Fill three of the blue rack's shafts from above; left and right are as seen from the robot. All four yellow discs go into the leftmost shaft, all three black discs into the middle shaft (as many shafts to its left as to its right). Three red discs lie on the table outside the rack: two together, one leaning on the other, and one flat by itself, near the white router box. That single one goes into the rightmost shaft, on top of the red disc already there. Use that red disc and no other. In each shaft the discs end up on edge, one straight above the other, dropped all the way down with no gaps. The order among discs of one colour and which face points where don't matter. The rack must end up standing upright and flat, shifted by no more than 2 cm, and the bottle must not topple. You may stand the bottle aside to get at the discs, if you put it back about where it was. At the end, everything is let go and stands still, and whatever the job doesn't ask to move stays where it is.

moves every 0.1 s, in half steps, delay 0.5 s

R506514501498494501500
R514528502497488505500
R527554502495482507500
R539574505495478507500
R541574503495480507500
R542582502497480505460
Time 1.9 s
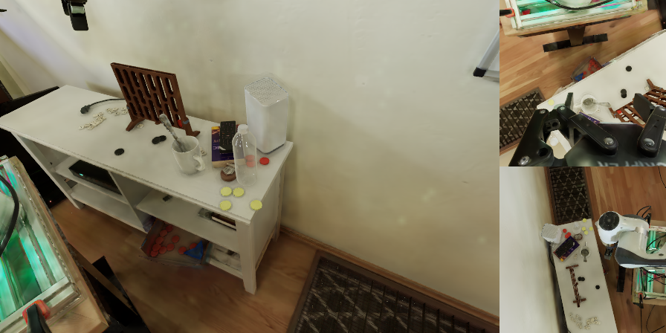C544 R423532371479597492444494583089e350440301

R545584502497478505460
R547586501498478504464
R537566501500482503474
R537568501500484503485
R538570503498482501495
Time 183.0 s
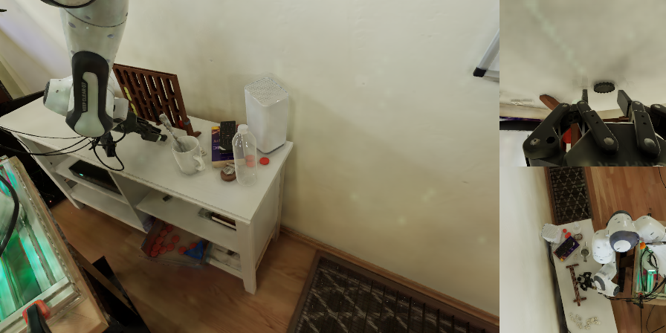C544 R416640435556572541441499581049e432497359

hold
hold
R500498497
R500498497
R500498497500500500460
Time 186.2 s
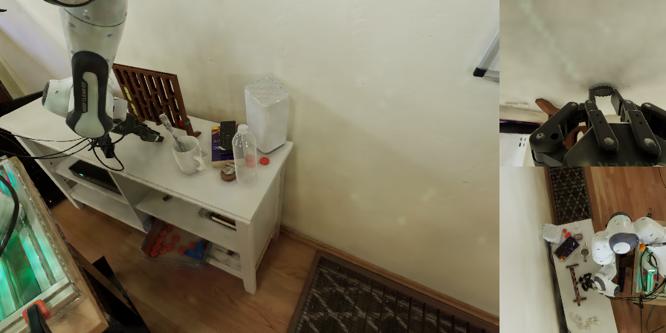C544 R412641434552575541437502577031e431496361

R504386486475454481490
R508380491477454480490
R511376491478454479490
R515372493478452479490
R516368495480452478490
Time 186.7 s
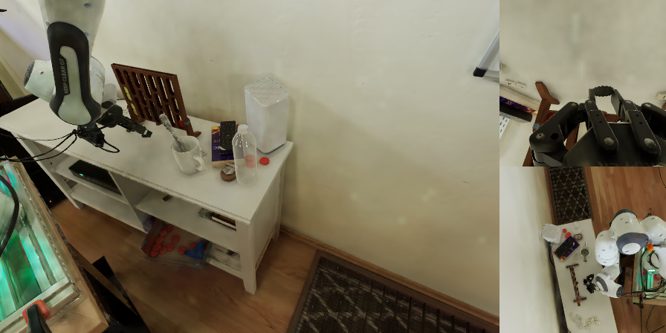C544 R405632430544581538420515558031e426483358

R522366498481452476490e365378448
R524364499483452475490
R527366502485450474490
R528368503486450473490
R532374505486450470490
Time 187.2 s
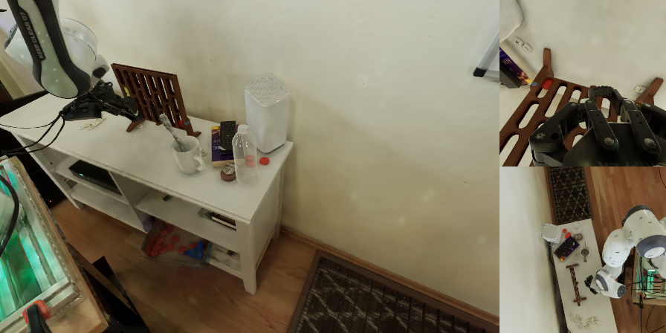C544 R402614429536585538408527528031e415464351

R533382507486452470490
R531416501478426456490
R529448495467402442490
R524476489458384434490
R519490488454376432490
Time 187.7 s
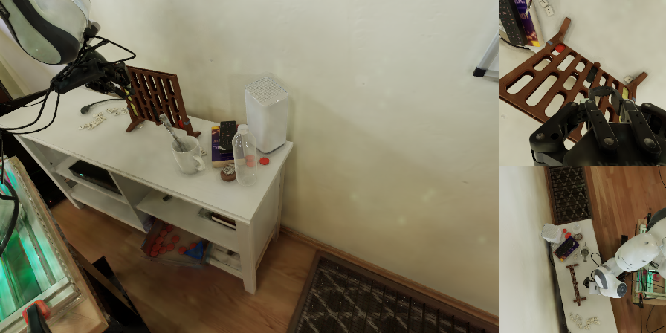C544 R403593432529587539406534493031e396448343

R517494492450370430490
R515494496451370432490
R514492499465404446490
R513492500465402446490
R513492500461392441490
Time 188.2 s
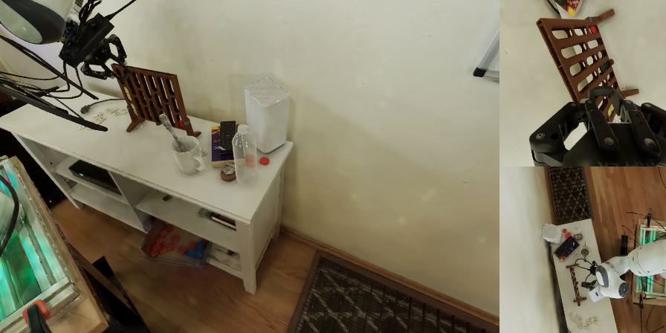C544 R405581433529586541438550440031e382442339

R517470509468402449490
R522448515478420459490
R528436526487436467490
R533430532491444469490
R536440536492448471490
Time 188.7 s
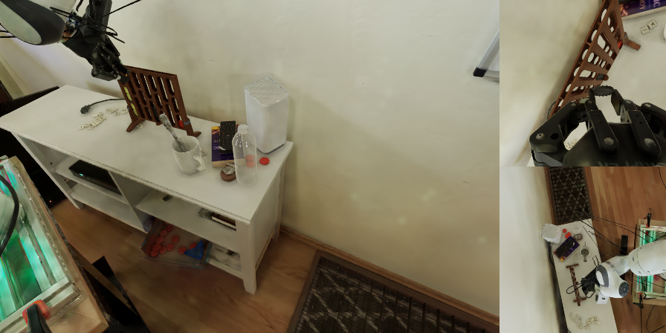C544 R405581433529587540513538409031e382441338

R537450537493450472490
R536468536495452471490
R534480534496452472490
R533498535499454476490
R528512536500458480490
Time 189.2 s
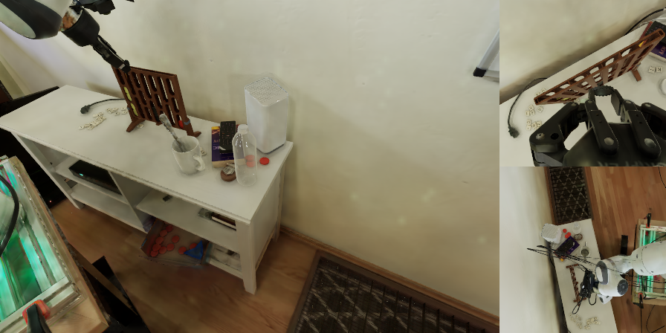C544 R406574437526586543563519424031e379440337

R526518536502468486490
R522522531502482493490
R518522529503492498490
R515520526
R516520523
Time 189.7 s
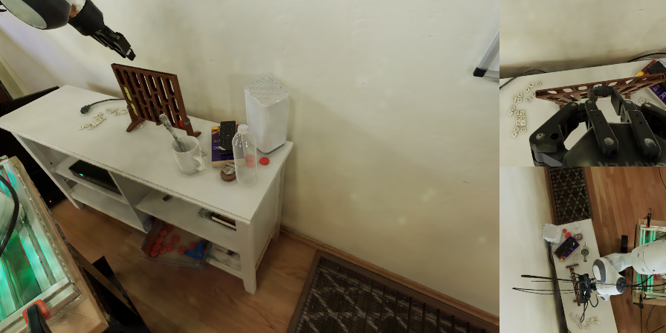C544 R409569441526584549585504448031e379440337

R517518522505504496490
R519514521505506496490
R517506522505506496490
R517500522505506496490
R517498522506506495490
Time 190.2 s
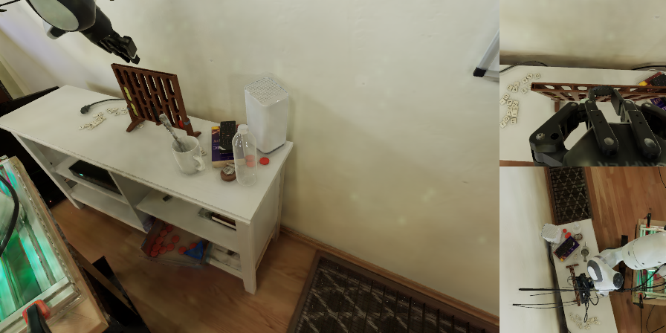C544 R410573443521584551592501460031e387443339

R519496521506506495490
R519496521505506493490
R515496519505504496490
R510498513
R505500506
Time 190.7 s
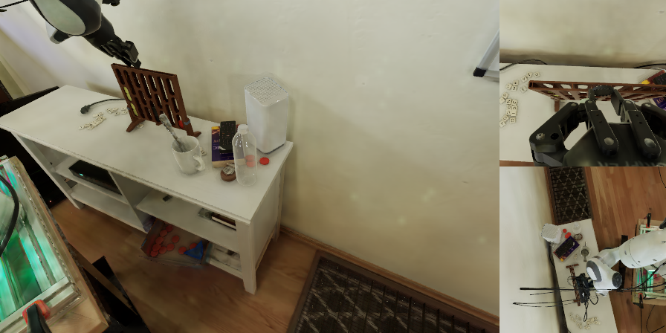C544 R410576443521584551592502460031e390444340

hold
hold
hold
hold
R499506498
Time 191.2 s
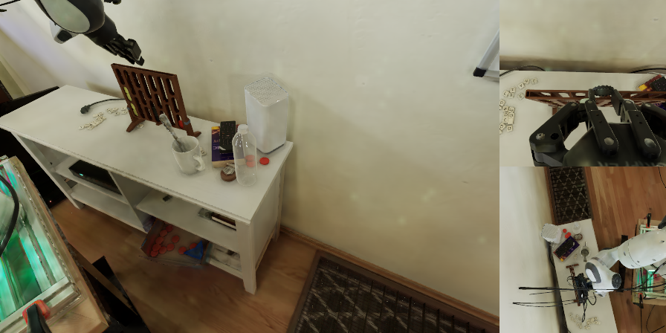C544 R412575445524582552591500458031e391444340

R499512498
R499512498
R499510498
R499506498
hold
hold
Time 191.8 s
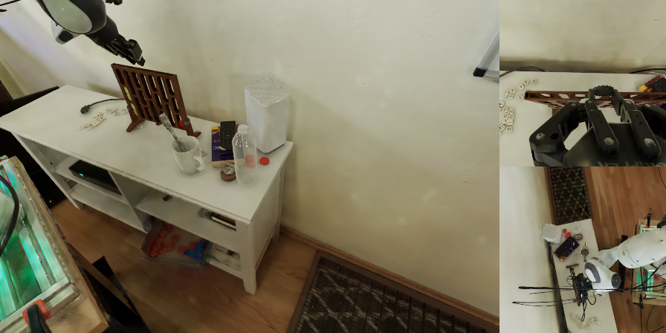C544 R412576446524582552591500458031e392445340

hold
R500504500
R501508502
R501512502
R500514500
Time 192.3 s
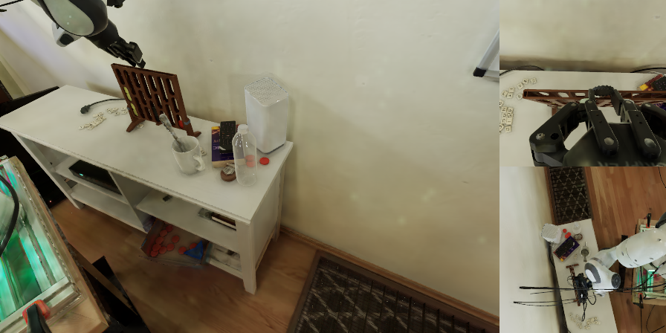C544 R412577445524582552591500458031e393445341

R498514501
R497514500
R497514500
R499514498
R499510498
R499508498
R499508498
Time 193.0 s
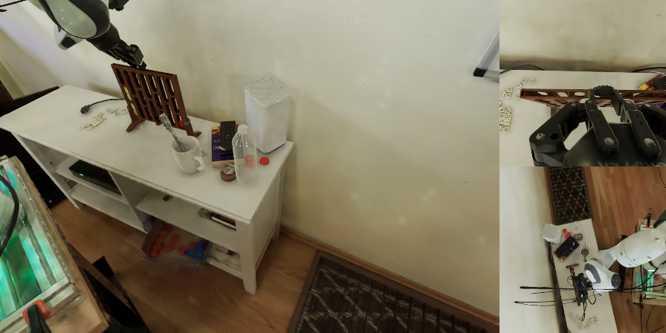C544 R412579445524582552591500458031e395446341

R499508498
R499508498
R499508498
R499508498
R499508498
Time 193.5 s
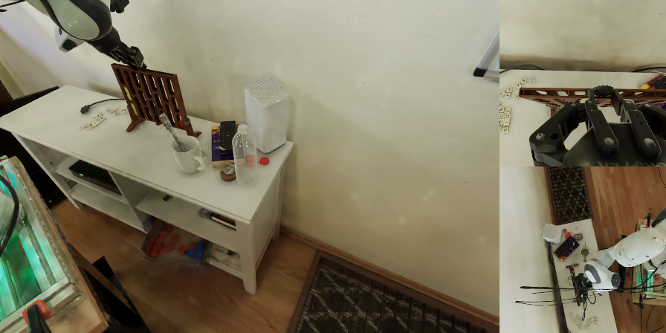C544 R412580445524582552591500458031e396447342

R498508497498500501518
R498508497498500501518
R498508497498500501518
R499508496498500501511
R500504497
R502504496
R502504496
R502504496
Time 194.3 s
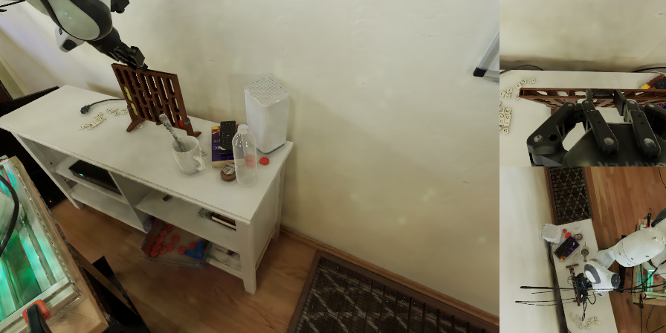C544 R412580446524582553591501458043e396447342

R502504496
R502504496
R502504496
R502504496
R502492496497502500500
